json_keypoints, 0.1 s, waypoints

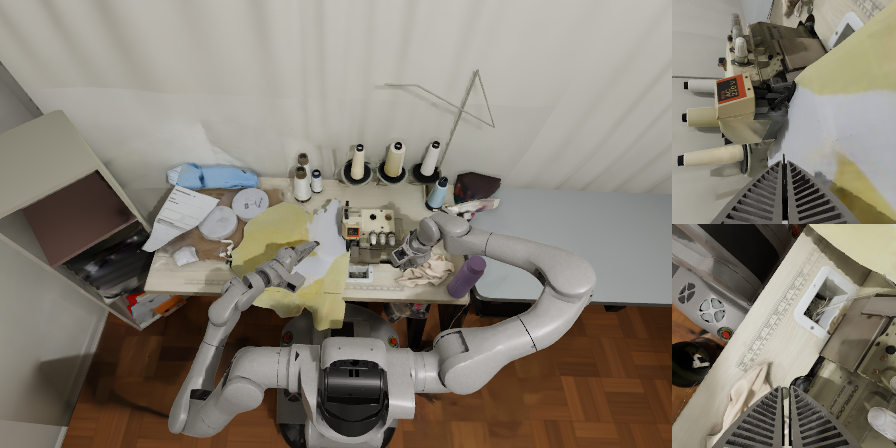R 419 -194 135, 13 11 -99, 82 54 17, 5. L 465 120 158, 72 -57 -40, -31 25 -92, 1. Camera -161 46 1324, 52 0 -85, 3 -100 2
{"right": {"points": [403.3, -206.9, 253.5, 408.6, -200.6, 133.1, 429.2, -187.0, 137.4]}, "left": {"points": [378.6, 188.7, 205.8, 461.4, 122.8, 148.3, 468.0, 117.7, 167.5]}}

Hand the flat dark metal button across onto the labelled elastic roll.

{"right": {"points": [407.2, -218.8, 246.4, 420.4, -213.5, 126.9, 436.6, -202.4, 130.8]}, "left": {"points": [406.1, 224.5, 203.0, 491.1, 162.7, 144.3, 497.7, 157.7, 162.5]}}
